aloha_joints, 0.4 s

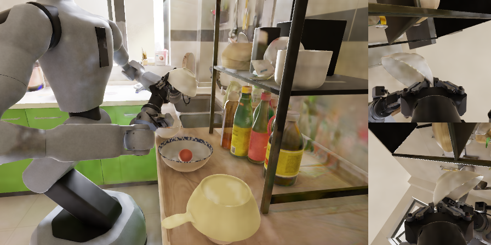R joints -46 49 -18 100 107 -27 -58, 355 34 274, 12 81 57, 35 50 -79, 7. L joints 63 -38 -3 -104 -112 33 56, 371 80 287, 24 -81 54, -35 45 82, 9. Camera 573 -773 392, -18 92 -35, 98 19 1
[1.095, -0.656, -0.061, -1.810, -1.957, 0.581, 0.982, 0.10, -0.812, 0.860, -0.321, 1.745, 1.872, -0.468, -1.017, 0.08]

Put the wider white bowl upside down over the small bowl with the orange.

[1.096, -0.658, -0.061, -1.807, -1.952, 0.582, 0.983, 0.08, -0.812, 0.860, -0.320, 1.745, 1.872, -0.468, -1.017, 0.00]
